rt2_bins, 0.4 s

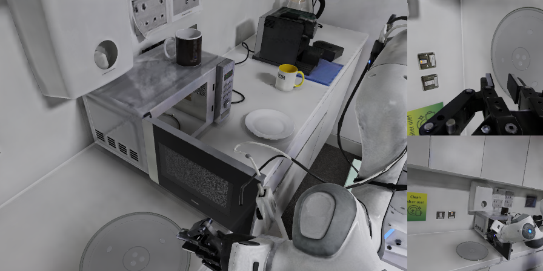R 421 548 194, 88 -6 -47, -47 3 -88, 25. Camera 230 820 745, 39 -66 -65, -85 -52 2

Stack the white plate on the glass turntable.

0 132 116 173 128 128 127 179
